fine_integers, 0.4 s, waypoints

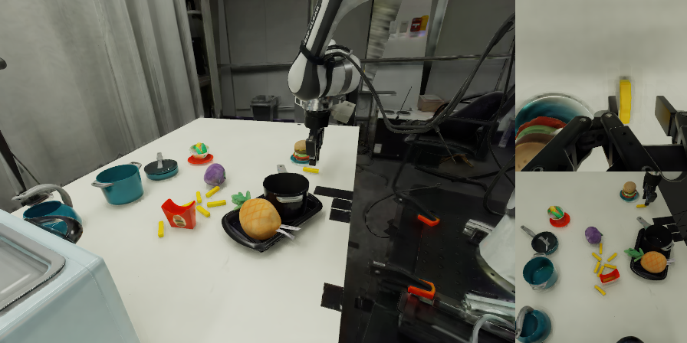R 474 -224 49, -1 0 -100, -16 99 0, 42. Camera 183 480 407, 53 -71 -47, -82 -57 -6
47436,-22370,4925,2577,-31231,14,4171

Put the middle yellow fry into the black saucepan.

48584,-22747,1446,2846,-31241,12,4231
